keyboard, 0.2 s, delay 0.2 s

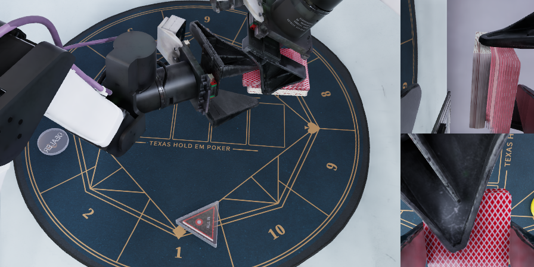R 93 589 513, -56 83 0, 2 2 100, 63. L 76 612 508, 90 10 43, 9 -99 5, 80. Camera 731, 0 83 56, 100 0 0

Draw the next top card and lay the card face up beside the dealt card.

R> x40
